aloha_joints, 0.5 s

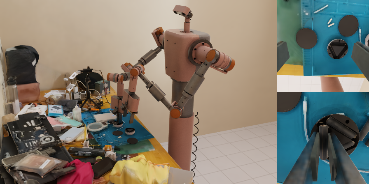R joints 152 -104 -140 -51 36 99 24, 470 4 44, 7 3 -100, 41 -91 0, 9. L joints -116 -101 126 -106 -8 125 -51, 466 184 145, 12 -9 -99, 13 -99 10, 78. Camera 947 1674 881, -32 -88 -34, -94 34 0
[-2.019, -1.765, 2.201, -1.853, -0.138, 2.178, -0.882, 1.00, 2.651, -1.821, -2.436, -0.891, 0.627, 1.732, 0.418, 0.12]

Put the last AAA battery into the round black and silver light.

[-2.033, -1.738, 2.233, -1.852, -0.184, 2.163, -0.930, 1.00, 2.647, -1.819, -2.440, -0.891, 0.624, 1.725, 0.416, 0.05]
